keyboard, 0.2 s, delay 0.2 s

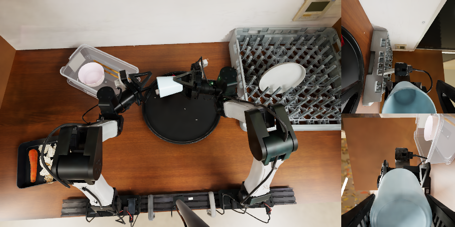R 21 687 387, -99 1 12, 1 100 -1, 63. L -78 702 405, 75 3 66, 0 -100 6, 92. Camera 897, 0 93 36, 100 0 0

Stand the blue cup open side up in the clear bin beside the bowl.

R> x41
